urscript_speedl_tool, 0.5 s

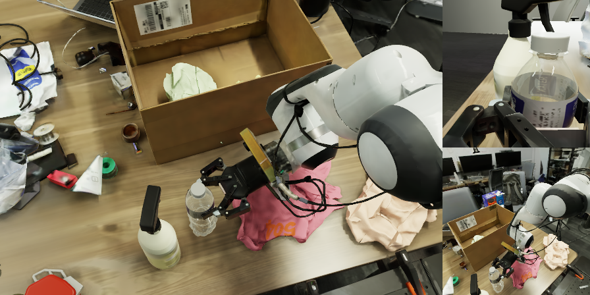R -51 855 342, -87 12 -47, -47 3 88, 60. Camera 997, 0 87 49, 100 0 0

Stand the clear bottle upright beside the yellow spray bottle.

speedl(in_tool([0.003, 0.002, 0.001, 0.00, 0.03, 0.00]), a=5)
rq_move(0)
